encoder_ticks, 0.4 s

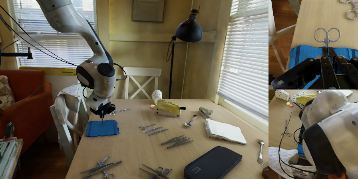R joints 38 25 -18 -133 87 144 46, 474 243 46, 9 56 -83, 98 -19 -2, 5. Camera 252 -579 432, 43 86 -27, 90 -44 3
2483,2332,1848,531,3041,3690,2570,5

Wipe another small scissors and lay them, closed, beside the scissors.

2521,2362,1882,572,3093,3742,2597,0
